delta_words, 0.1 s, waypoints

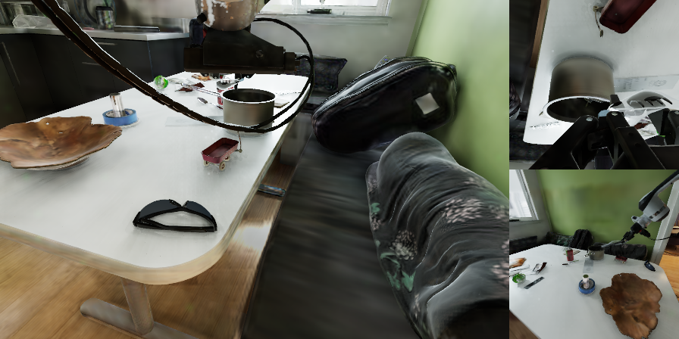R -53 123 563, -7 76 65, -100 -2 -9, 32. Camera 309, 2 50 86, 100 -4 0

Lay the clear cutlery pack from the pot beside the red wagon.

R left 43 down 21 near 33 tipnear 1 tipright 1 close 32
